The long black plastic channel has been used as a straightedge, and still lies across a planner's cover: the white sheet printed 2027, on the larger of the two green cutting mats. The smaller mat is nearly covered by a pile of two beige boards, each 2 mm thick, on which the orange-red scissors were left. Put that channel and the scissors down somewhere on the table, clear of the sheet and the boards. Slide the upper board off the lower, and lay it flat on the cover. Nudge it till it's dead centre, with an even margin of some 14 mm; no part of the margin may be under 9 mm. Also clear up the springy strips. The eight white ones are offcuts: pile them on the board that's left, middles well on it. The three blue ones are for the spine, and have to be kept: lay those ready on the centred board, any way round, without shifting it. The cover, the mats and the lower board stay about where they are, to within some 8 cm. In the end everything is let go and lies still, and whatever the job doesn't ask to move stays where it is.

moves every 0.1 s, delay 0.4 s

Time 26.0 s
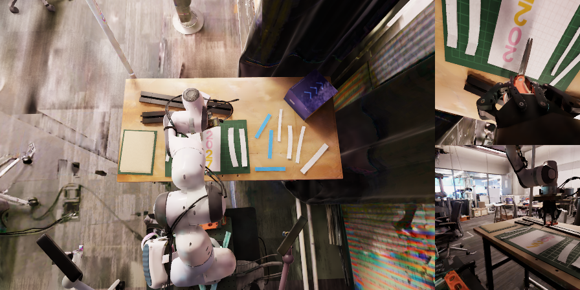C576 R478816357501600500405501469032e480699248

R537499527500493501490
R529499523501494501490
R531499524501494502490
R532500525500494501490
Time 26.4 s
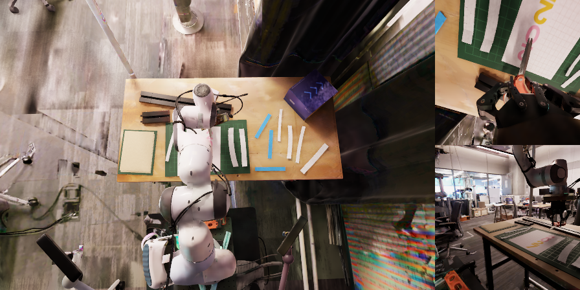C576 R488816362501600499406501465032e483702251

R536499527500493501490
R528500524500495501490
R530500525501494501490
R532500526501494501490
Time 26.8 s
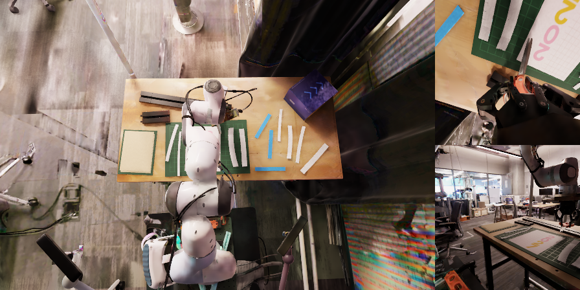C576 R499816366501600500408501461032e487706255

R536500528501493502490
R528500524501494502490
R530500525501494502490
R531501527501494501490
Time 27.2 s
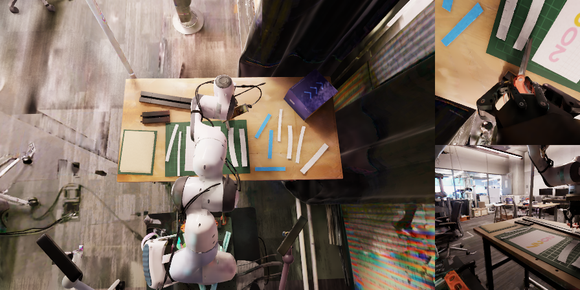C576 R510816371501600499409501458032e491711258

R534500530501493501490
R526500526501494502490
R527506527501494502490
R527510527501493502490
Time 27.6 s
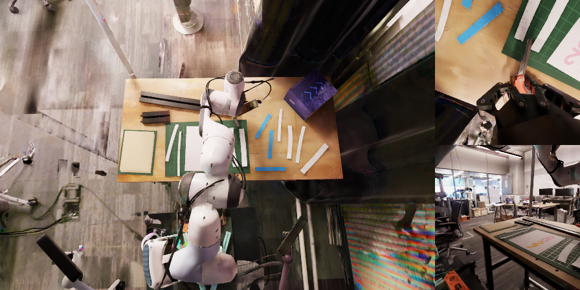C576 R522816377501600499411501454032e496718263

R527513527501493501490
R521512524502494501490
R512516520502495501490
R503517516502496501490
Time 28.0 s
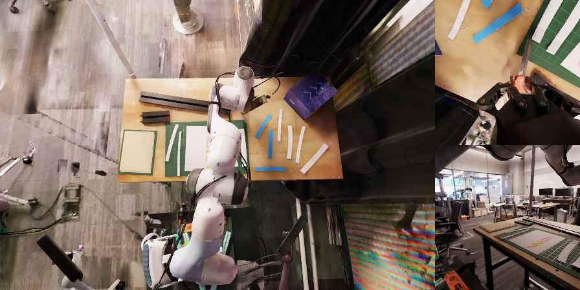C576 R531816381501600498413500451032e500726266

R497516513502497501490
R495514511502497501490
R495509509502497501490
R496507509502497501490
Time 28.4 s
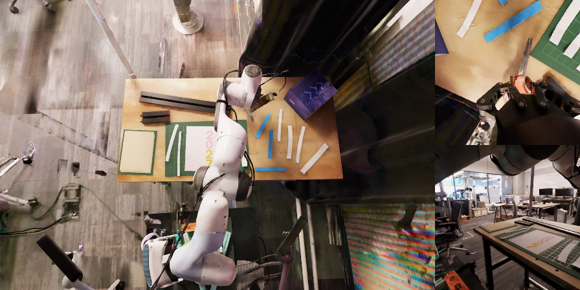C576 R539820385501600498414500448032e505738269

R496506508502497501490
R496505508502497501490
R496505507502498501490
R496505507503498501490
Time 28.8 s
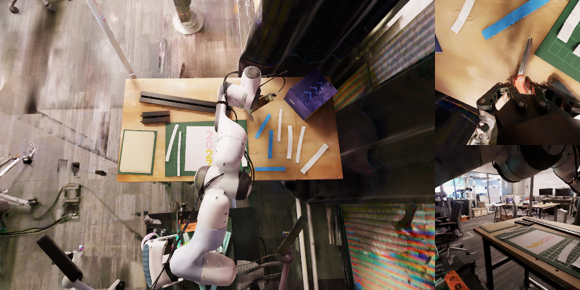C576 R539825385501600498415500448032e505743270

R496505507503498501490
R496505506503498501490
R496505506503498501490
R496505505502498501490
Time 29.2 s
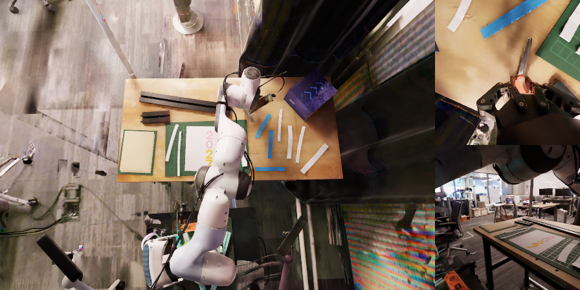C576 R538827386501600497415499448032e505744271

R496504505502498501490
R496504505502498501490
R496504505502498501490
R496504505502498501490
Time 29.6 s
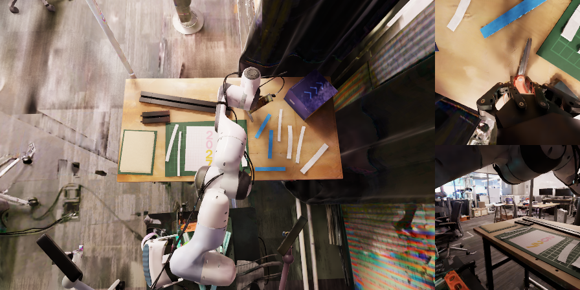C576 R538827386501600498415500448032e505744271

R496503504502498501490
R497502503
R498502502
R498502500
R498502500
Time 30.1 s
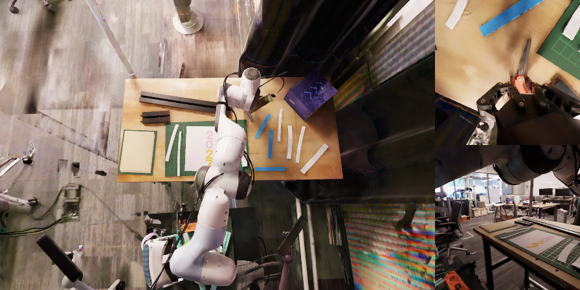C576 R538828386500600499415500447032e505745271

R499502499
R499502499
R499502499
R499502499
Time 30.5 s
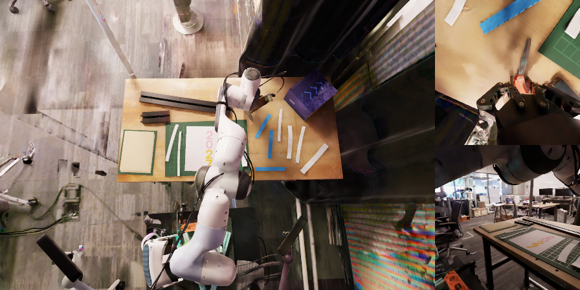C576 R538828387500600500416500446031e505745271

R499502499
R499502499
R499502499
R499501499500500500520
R499501499500500500520
R499501498499500500520
R500498498499500500513
R501480499
R501464499
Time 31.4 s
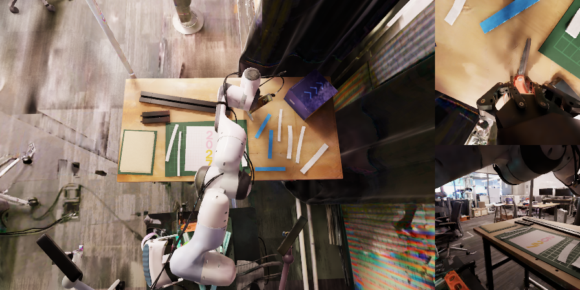C576 R538828387500600500416500446035e505745271

R487460495500497500468
R473462489499494500468
R461469484497492500472
R454478481497491500482
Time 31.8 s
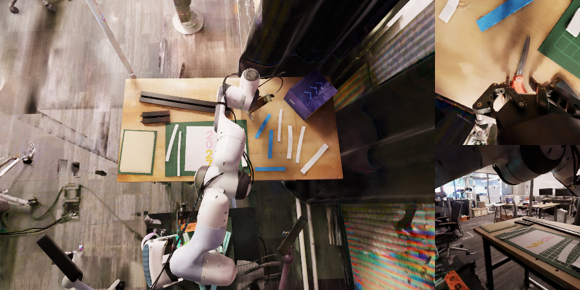C576 R537829387500600500416500446051e505744271

R453486479498491500491
R455490478498491500500
R469492480498493499500
R470491480499493499500
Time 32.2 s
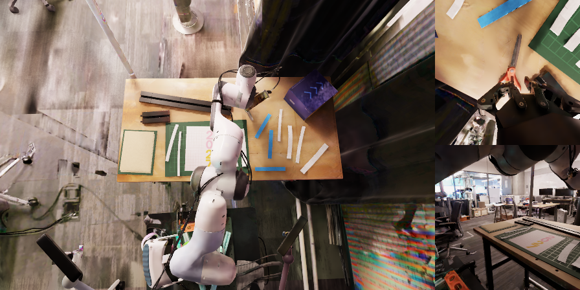C576 R529820387499600501419499442024e501736269

R469490481499492498500
R464490481499491498500
R472489485500492498500
R470489485500492498500
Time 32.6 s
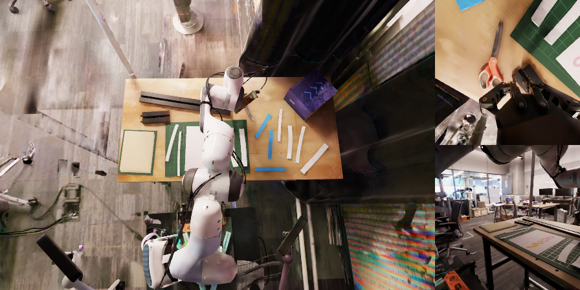C576 R515820383497600499424497436020e495726267

R469489485500492498500
R464489484500491498500
R473489488500493498500
R471489488500492498500
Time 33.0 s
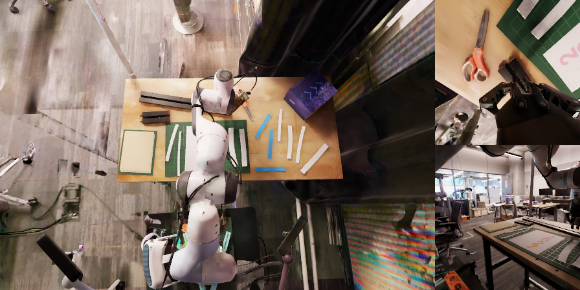C576 R504820379497600498429496430020e491720264

R470489488501492498500
R465489488501491498500
R474489490501492497500
R472489490501492497500
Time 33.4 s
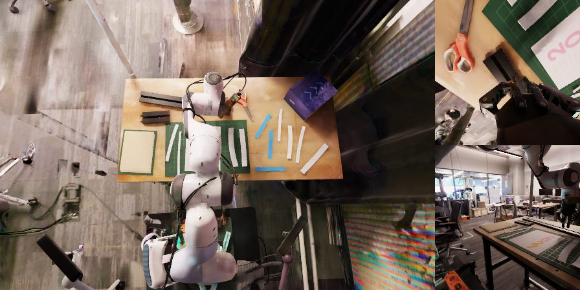C576 R492820375497600497434495425020e488715262

R470489490501492498500
R465489489501491498500
R474489493501493498500
R473489493501492498500
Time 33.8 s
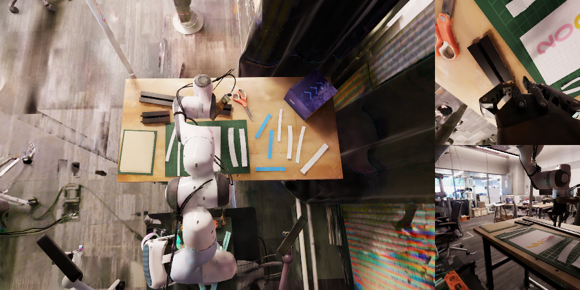C576 R481820371497600496440495420020e484712259

R471489493501492498500
R466489492501491498500
R474489495501493498500
R472489494502492498500
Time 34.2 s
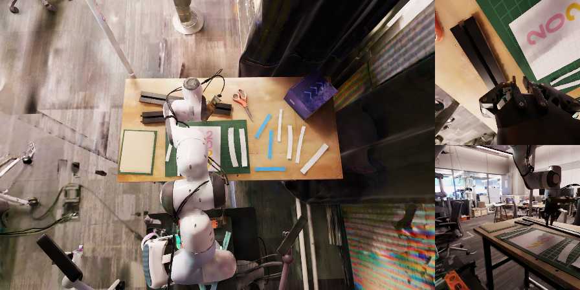C576 R469820367497600495446494416020e481710257

R471489494502492498500
R466489493502491498500
R474489496502493498500
R473489496502493498500
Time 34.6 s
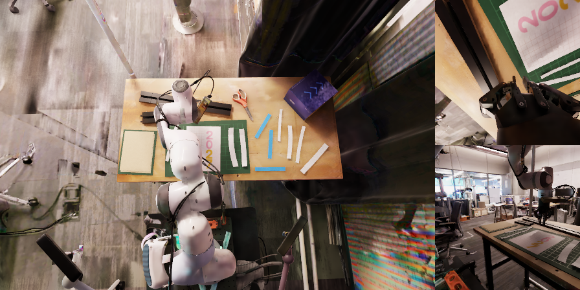C576 R458819364496600494453493412020e478709256

R471489496501492498500
R466490494501491498500
R474490497501493498500
R473490496501493497500
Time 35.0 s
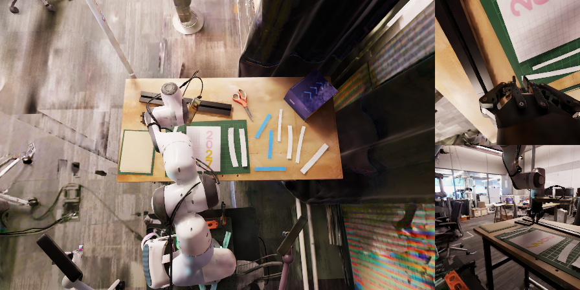C576 R447819360496600494460493409020e475708255

R471490496501492497500
R466490495501492498500
R474490497501493498500
R473490497501493498500
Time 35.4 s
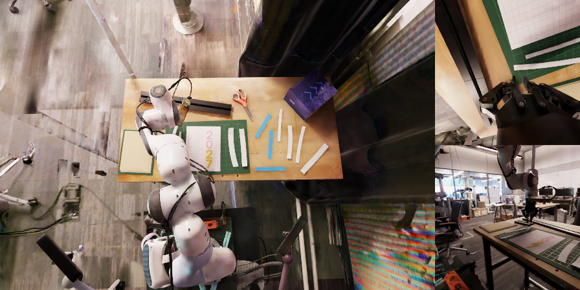C576 R436819357497600493467492406020e471708254

R471491498501493498500
R465491497501492498500
R473491500501493498500
R471491501500493497500
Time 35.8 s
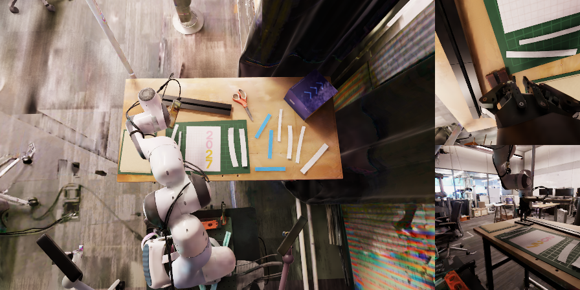C576 R425819353497600493475492404020e468707253

R469492503500493498500
R463492503500492498500
R471493506500493498500
R470499506500493498500
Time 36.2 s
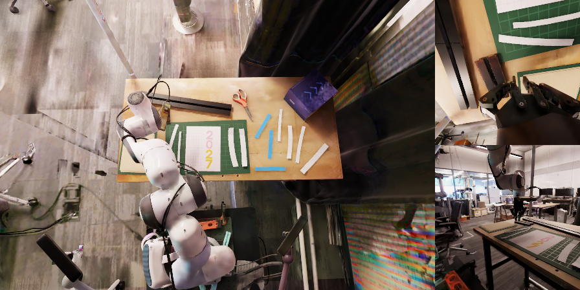C576 R414819349497600493482492402020e465708252

R471503507500493498500
R471505507501493498500
R476504509501495497500
R486507512501497497500
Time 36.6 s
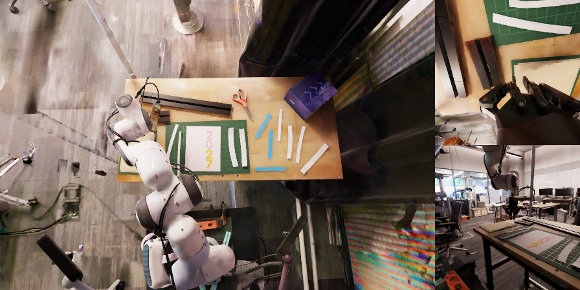C576 R403818345497600492489492401020e461709251

R494508514
R500509516
R501508517
R501506517
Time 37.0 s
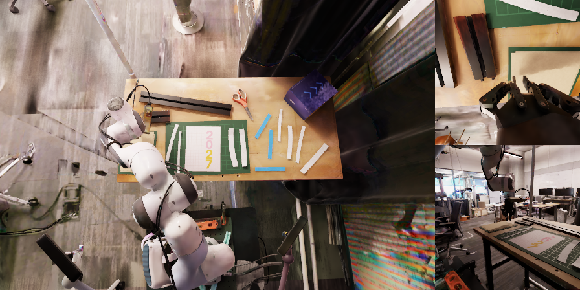C576 R394821342498600492496492400020e458712252

R500505518
R500504518
R500502518
R500503518
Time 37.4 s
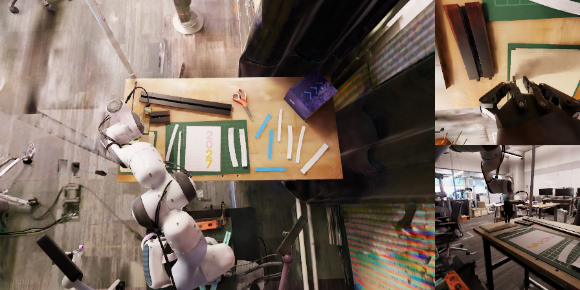C576 R393826341499600490497490401020e456714253

R500505518
R500505518
R500506518
R500506518
R500506518
R500506518
R500506518
R500506517
R500505516
R500505515
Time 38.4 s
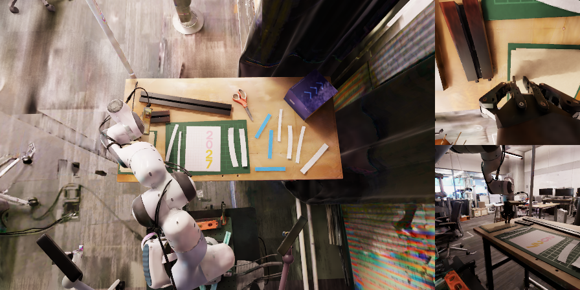C576 R393827341499600490497490401020e456715254

R500505514
R500505514
R500505514
R500505513
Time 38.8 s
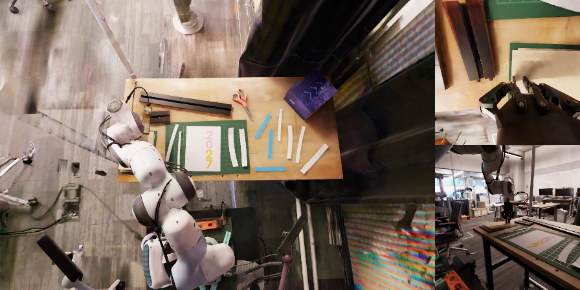C576 R393827342499600491497491400020e456716254

R501505513
R501505513
R501505513
R501505513
R501505513
R501505513
R501505513
R500501507
R500499502
R500498500
R500495501
R500492502
R501491505
R501490508
R501490509
R501490512
R501491514
R501492514
R501494513
R501494512
R502494512
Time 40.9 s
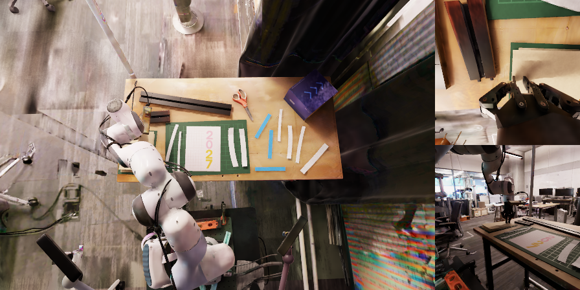C576 R393827343499600491498491400020e456716254

R502494512
R502494512
R502494512
R502494510
R502495506
R501495502
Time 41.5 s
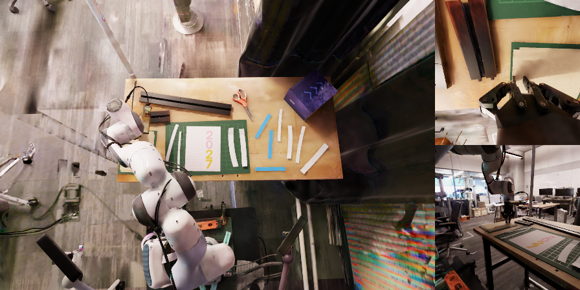C576 R393827343499600492498492400020e456716255

R500497500
R499498498
R499499498
R499500497
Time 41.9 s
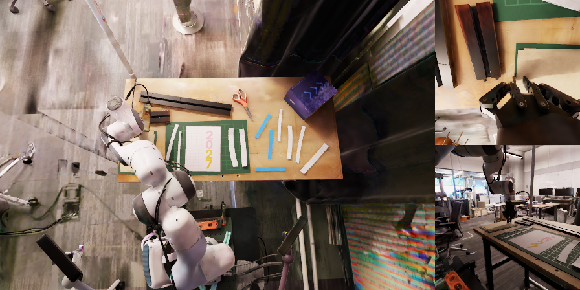C576 R393826346500600493497493400020e456718255

R499500498
R499500498
hold
hold
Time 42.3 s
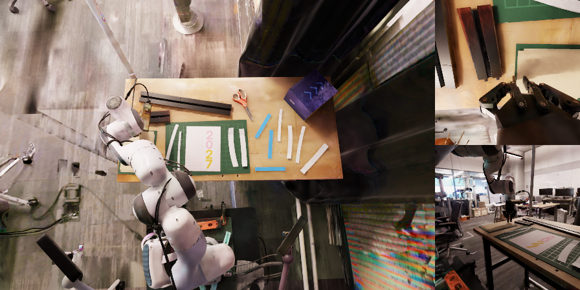C576 R393825346500600493496493400020e456718255

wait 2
R501502499
R501504499
R501505499
R501505500
R500505500
R500505501
R500505501
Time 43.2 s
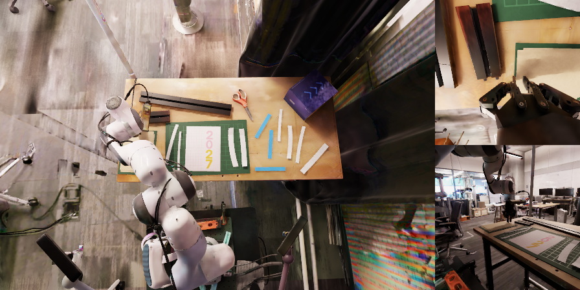C576 R393826346500600492496492400020e456718256

R500505501
R499504502
R499503502
R499503502
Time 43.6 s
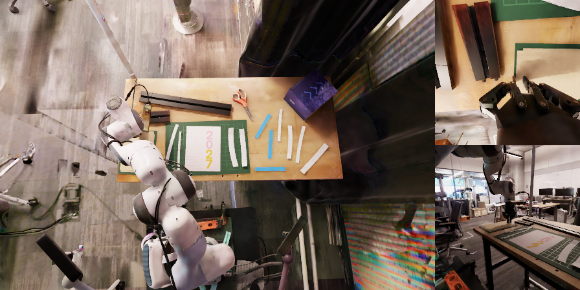C576 R393827346501600492496492400020e456718256

R499503502
R499503502
R499503502
R499503502
R499503502
R500503502
R500503501
R500503500
R501503500
R501503500
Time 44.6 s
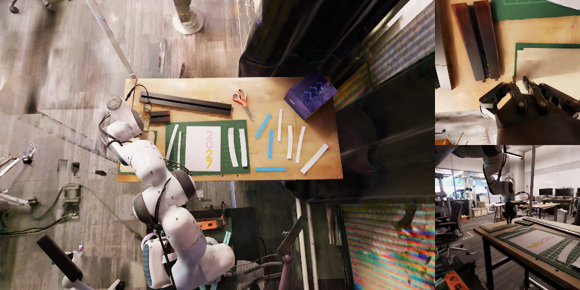C576 R393827346500600492496492400020e456719256

R501503500
R501503500
R501503500
R501503500
R501500500
R500498500
R500498495
R500498491
R500498487
R500498482
R499498478
R499499474
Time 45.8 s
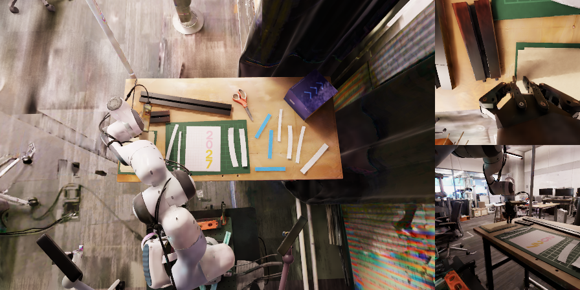C576 R393827346500600493496493400020e456719256

R500499470
R500499468497499499500
R501499467497499499500
R502499467497499499500
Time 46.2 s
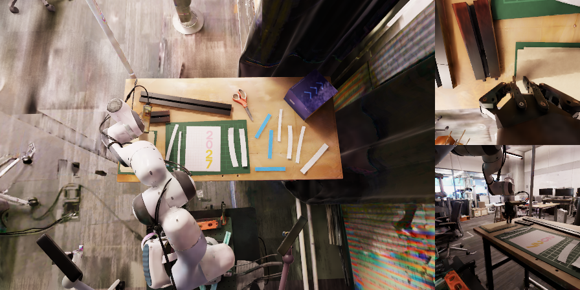C576 R392827346499600495496495400020e456717255

R503499466496500499500
R504499466496500499500
R504499466496500499500
R504499467497500499500
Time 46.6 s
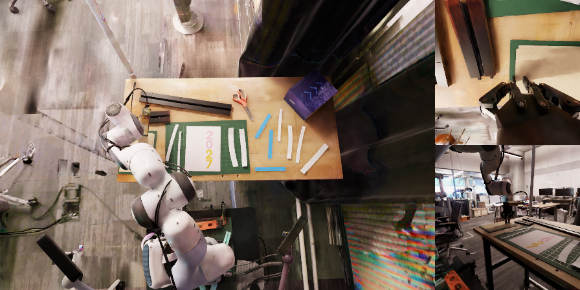C576 R391827342499600495497495400020e456714253

R504499467497500499500
R504499467497500499500
R504499466496500498500
R504499466496500498500
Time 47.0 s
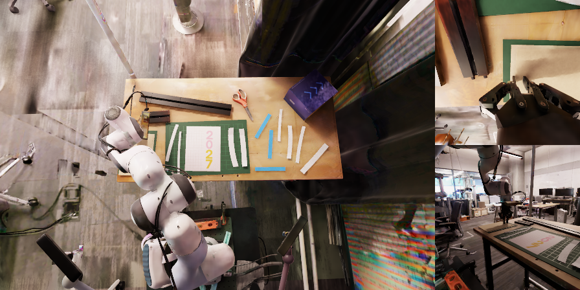C576 R391827338499600495497495400020e457711251

R504499468496500499500
R504499470497500499500
R505499472497501499500
R505499473497501499500
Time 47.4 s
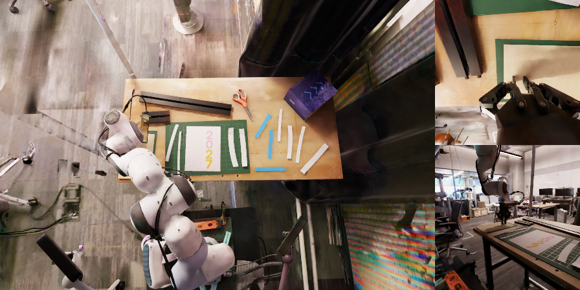C576 R391827333499600495497495400020e457709249

R505499473497500499500
R504499473497500499500
R504499476497500498500
R504499478496500498500
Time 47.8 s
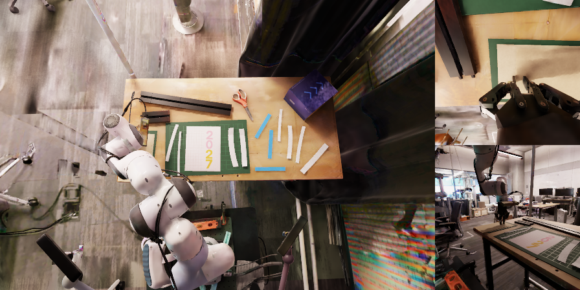C576 R391827329498600495497495400020e458706247

R504499481497500499500
R505499483497500499500
R505499484497501499500
R505499484497501499500
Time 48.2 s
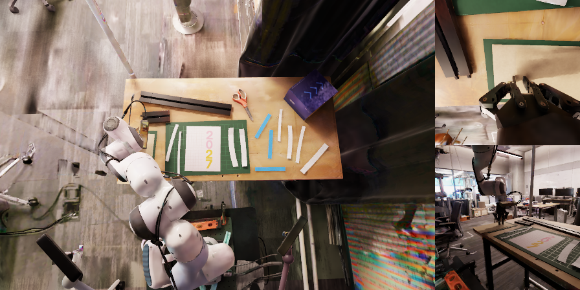C576 R391827327498600495497495400020e458705246

R504499486497500499500
R504499488497500499500
R503499490497500499500
R502499493
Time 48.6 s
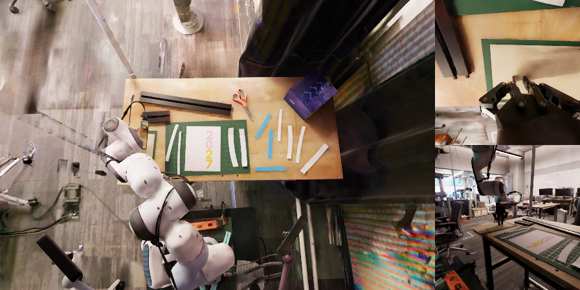C576 R391827326499600495497495400020e458704246

R502499494
R501499496
R501498497
hold
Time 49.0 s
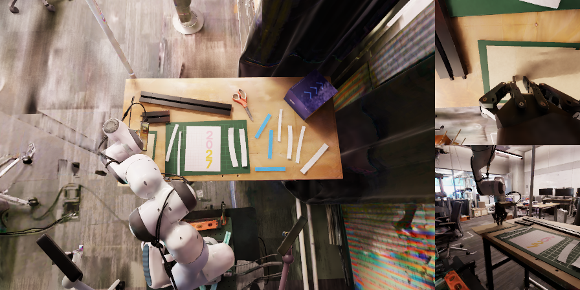C576 R392827323499600494497494400020e458703245

hold
R500499501
R499499502
R499499502
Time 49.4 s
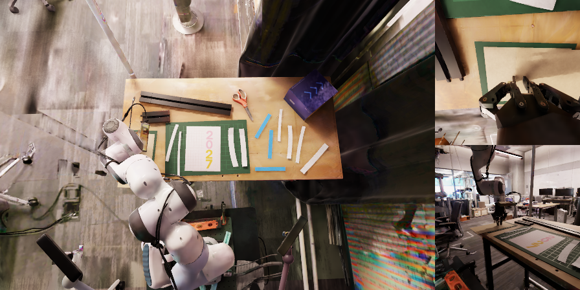C576 R392827322500600492497492400020e458703245

R499499502
R499499502
R499499502
R499499502
R500498501
R500497501
R501483499500501501500
R502469497499503501500
R505466490498509504516
R509468484496515507516
R513477478495521508513
R517485476494524508500
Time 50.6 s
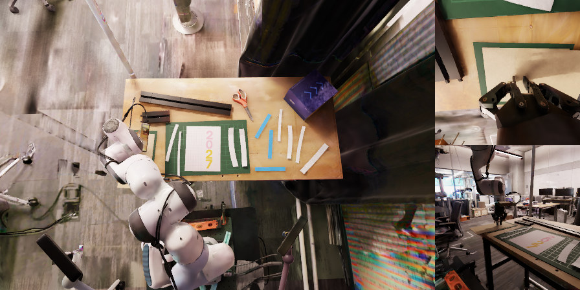C576 R392826321500600491496491401020e459702244

R518490475494525509500
R516492476495526509500
R515492477496526509500
R515492478496526509500
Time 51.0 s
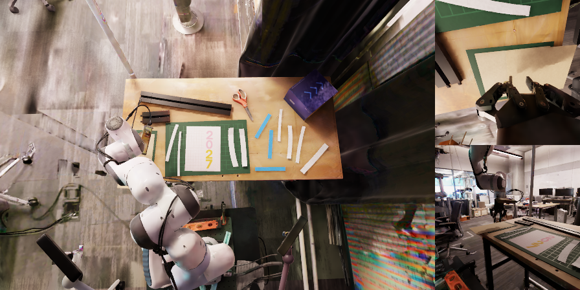C576 R394820316493599485483484403036e462698240

R514491478497526508500
R515490479497527508500
R515490479496527508500
R516490479496527507500
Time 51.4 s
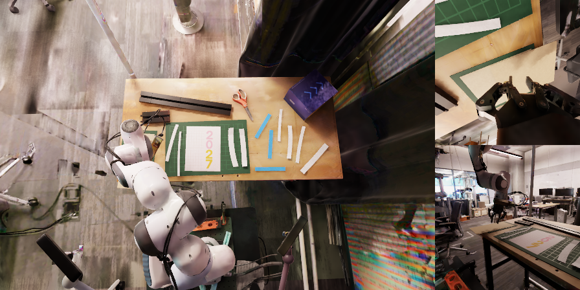C576 R398819307480595478463471412036e467693236

R517490480496526507500
R517491481496526507500
R517491481496526507500
R517491481497525506500
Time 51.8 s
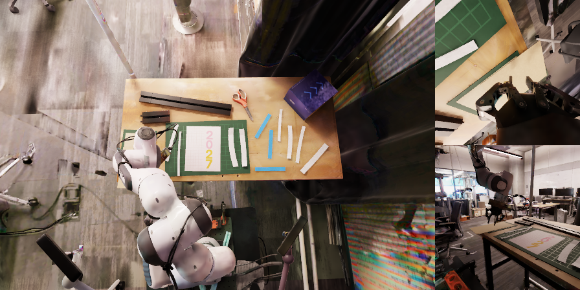C576 R402819298465591476446460426036e471688230

R518491481497524506500
R518491481497524506500
R518491482497524507500
R519491482497524506500
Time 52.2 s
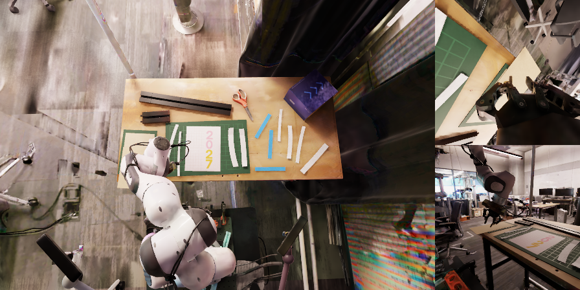C576 R405818290452585478433448447036e475684223

R519491482497523506500
R519491481497523506500
R517496483497522506500
R516499485497520505500
